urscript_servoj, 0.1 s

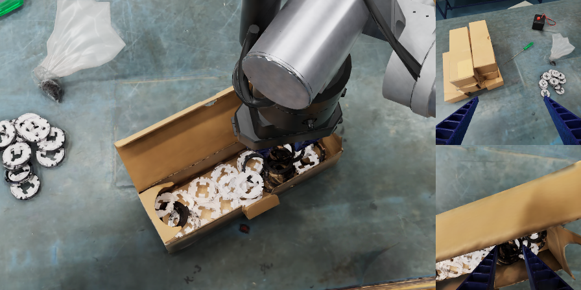R joints 80 -141 -90 -107 -101 73 -45, 372 -255 38, 9 2 -100, 8 -100 -1, 40. L joints 68 78 100 -139 108 52 73, 340 324 262, 77 -21 -60, -25 -97 1, 103. Camera 103 -147 727, 38 -4 -92, -13 -99 -1
servoj([1.4023, -2.4560, -1.5739, -1.8669, -1.7657, 1.2673, -0.7888]) # right
rq_move(155) # right
servoj([1.1835, 1.3606, 1.7530, -2.4256, 1.8824, 0.9002, 1.2818]) # left
rq_move(0) # left

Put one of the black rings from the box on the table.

rq_move(178) # right
